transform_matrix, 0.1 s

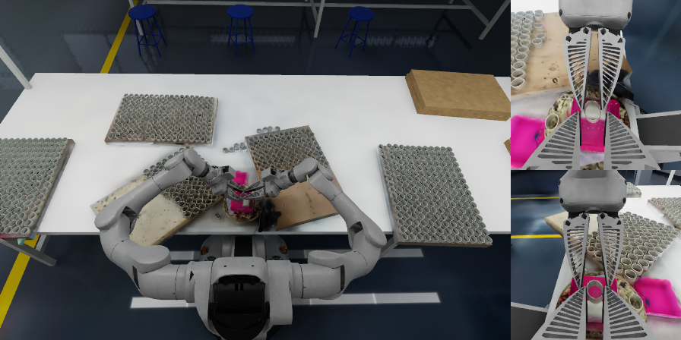R 464 -16 142, 0 78 -62, 100 0 -1, 25. L 462 17 138, 0 -59 -81, -100 -1 1, 39. Camera -168 -18 1261, 57 -3 -82, -1 -100 2
right matrix: 0.007 1.000 -0.002 0.464 0.624 -0.003 0.781 -0.016 0.781 -0.006 -0.624 0.142; gripper: 0.025
left matrix: 0.015 -1.000 -0.001 0.462 -0.810 -0.011 -0.586 0.017 0.586 0.009 -0.810 0.138; gripper: 0.039

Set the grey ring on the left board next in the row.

right matrix: -0.001 1.000 0.000 0.464 0.618 0.001 0.786 -0.015 0.786 0.001 -0.618 0.145; gripper: 0.021
left matrix: 0.013 -1.000 0.001 0.463 -0.810 -0.011 -0.586 0.018 0.586 0.007 -0.810 0.138
